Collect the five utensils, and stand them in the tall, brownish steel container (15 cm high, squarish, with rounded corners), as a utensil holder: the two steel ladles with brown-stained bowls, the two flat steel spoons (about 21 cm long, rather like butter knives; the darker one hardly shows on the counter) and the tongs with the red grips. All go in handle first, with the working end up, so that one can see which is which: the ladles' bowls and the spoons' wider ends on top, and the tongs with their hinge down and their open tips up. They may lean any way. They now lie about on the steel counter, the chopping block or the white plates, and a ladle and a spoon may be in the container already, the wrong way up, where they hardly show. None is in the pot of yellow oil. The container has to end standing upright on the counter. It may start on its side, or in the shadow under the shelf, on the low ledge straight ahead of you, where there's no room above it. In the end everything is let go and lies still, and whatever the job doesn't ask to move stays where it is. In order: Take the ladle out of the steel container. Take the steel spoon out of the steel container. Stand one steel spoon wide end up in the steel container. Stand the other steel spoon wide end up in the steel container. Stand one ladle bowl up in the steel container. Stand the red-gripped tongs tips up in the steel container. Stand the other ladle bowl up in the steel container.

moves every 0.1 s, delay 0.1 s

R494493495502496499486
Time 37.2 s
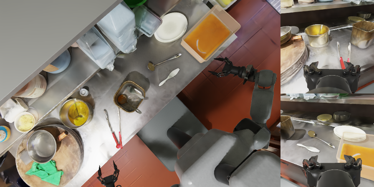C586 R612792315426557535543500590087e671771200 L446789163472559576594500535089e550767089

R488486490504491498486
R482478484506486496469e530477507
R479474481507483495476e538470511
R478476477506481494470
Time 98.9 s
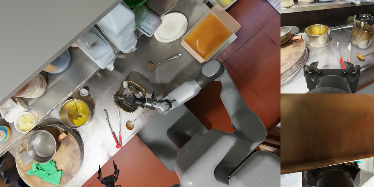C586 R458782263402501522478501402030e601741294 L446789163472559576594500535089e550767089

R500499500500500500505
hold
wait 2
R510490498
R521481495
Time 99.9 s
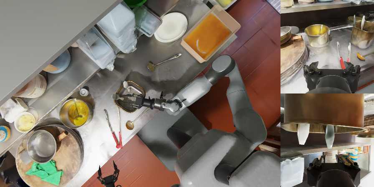C586 R474772260401507515485506401035e616730300 L446789163472559576594500535089e550767089

R525497527509490488511
R520498529510491488511
R518502528510491488511
R517500526510490488506
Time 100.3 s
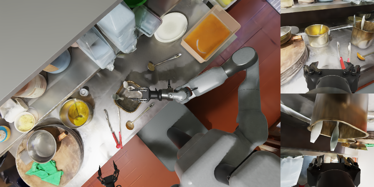C586 R483773267403525501504519402046e631715304 L446789163472559576594500535089e550767089

R518503528509490487500
R517502530509491487500
R517504531509492487500
R516504529509492486500
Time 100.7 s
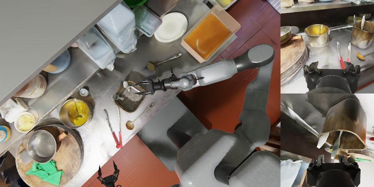C586 R491777276411545490525528407049e639704303 L446789163472559576594500535089e550767089

R516507529509493485500
R516506528509493485500
R516509527508494485500
R515510526508495484500
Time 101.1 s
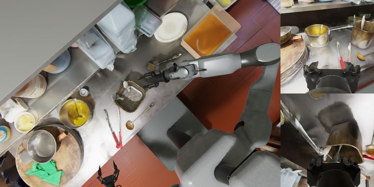C586 R500783287428568488543529414049e638695303 L446789163472559576594500535089e550767089

R516513525507496483500
R515513524507496483500
R516516525507497483500
R516517524506499483500
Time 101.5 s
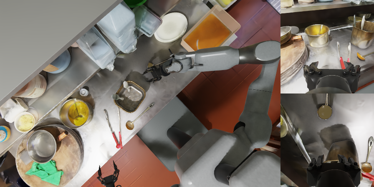C586 R508791297449585492553524419049e631689303 L446789163472559576594500535089e550767089

R509510515504500489500e477482499
R508511515503500489500e475482498
R515518520504501485500
R510514518504501489500
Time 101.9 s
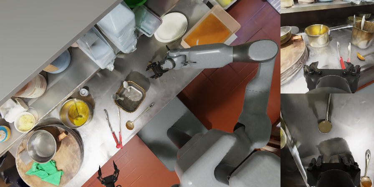C586 R514796303464593496555518419049e623684303 L446789163472559576594500535089e550767089

R510515515504502489500
R515520519504504486500e465485495
R511517515503502489500e466484494
R512517518503502488500
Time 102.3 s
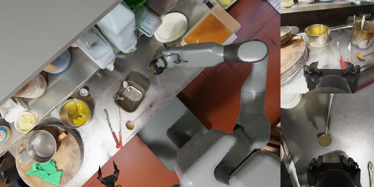C586 R519803309479598501555512417049e612681302 L446789163472559576594500535089e550767089

R515520520503505486500
R512519517503504489500
R512521514503504489500e462495490
R514521516503505488500e457495487
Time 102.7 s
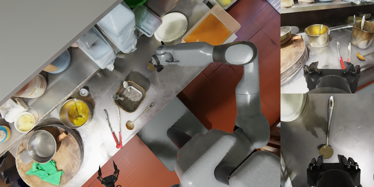C586 R526812316498600505549505413049e598680299 L446789163472559576594500535089e550767089

R512518518504504489500
R506510510502502494500
R506510506501502495500e476500491
R506510508501503494500e473499488
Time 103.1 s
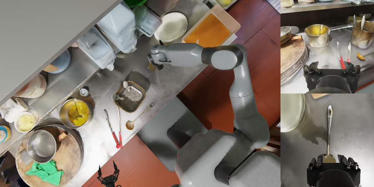C586 R530817320507600506545502411049e589680297 L446789163472559576594500535089e550767089

R505509511503502494500
R503508507502501496500
R504508503500501496500
R503506504500501497500e483502492
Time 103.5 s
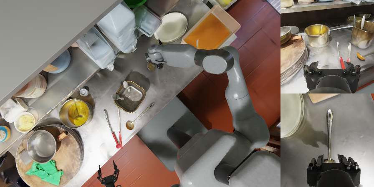C586 R532819323514599508543501410049e582680294 L446789163472559576594500535089e550767089

R502505504501501497500e484500491
R503503505502501497500
R501504503
R502505502500501498500
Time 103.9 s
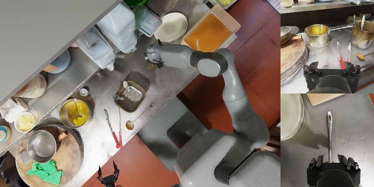C586 R533821325517598508541501409049e577681292 L446789163472559576594500535089e550767089

R502504502e489502494
R500502501e491500494
hold
R497499501
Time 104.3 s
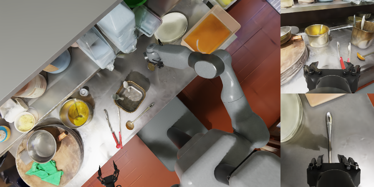C586 R534822325519598508540500409049e576682291 L446789163472559576594500535089e550767089

R498499501
R498499501
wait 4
R500502500500500500490
R501504500500500500490
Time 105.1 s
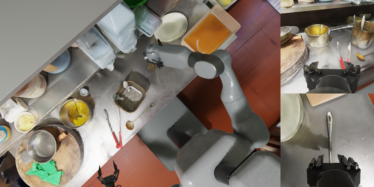C586 R533822325518598508541500409047e575682291 L446789163472559576594500535089e550767089

R502506500500500499493
R503508499
R503508499
R504508499
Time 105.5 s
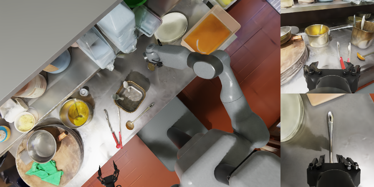C586 R533824326519598509541500409040e575683291 L446789163472559576594500535089e550767089

R503507500
R503507499e496502498
R503506500e496501497
R503506500
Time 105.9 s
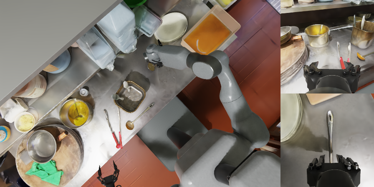C586 R534826326519598509541500409040e574685291 L446789163472559576594500535089e550767089

R502506499
R502507498
R502508498
R502508499
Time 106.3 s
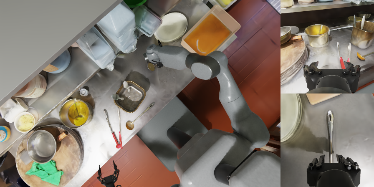C586 R534828326519598509541500409040e573686290 L446789163472559576594500535089e550767089

R502507499
R502507499
R501508499
R501508498
